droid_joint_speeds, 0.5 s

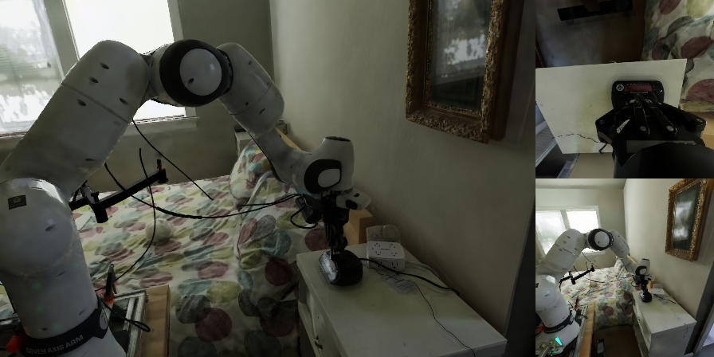R joints 24 43 -4 -100 3 141 26, 614 226 68, -2 -2 -100, 10 99 -2, 0. Camera 262 -519 602, 21 92 -33, 97 -24 -6

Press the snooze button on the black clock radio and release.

[0.00, 0.00, 0.00, 0.00, 0.00, 0.00, 0.00, 1.00]
